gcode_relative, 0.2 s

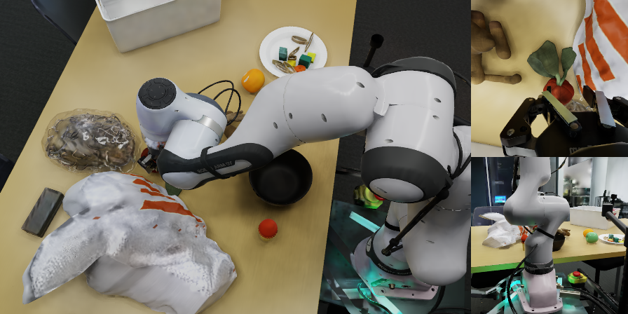R 610 -56 119, 15 -7 -99, 44 90 1, 57. Camera 297 360 1074, 13 -44 -89, -96 -26 -1

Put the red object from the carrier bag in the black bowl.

G91 G1 X0.2 Y-0.6 Z-0.5 A0.0 B0.3 C0.0 S57.1
